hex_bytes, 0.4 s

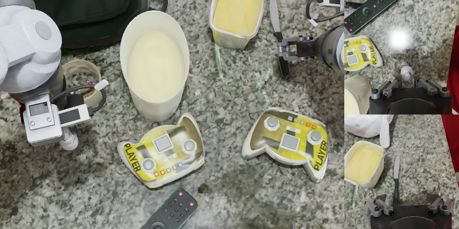R 239 913 473, -6 87 49, 99 0 12, 89. L -172 874 292, 0 100 -1, -97 0 -24, 21. Camera 993, 0 94 35, 100 0 0

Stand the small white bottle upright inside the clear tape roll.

80080080080080080000131A6DE8617F37F75E9FFF
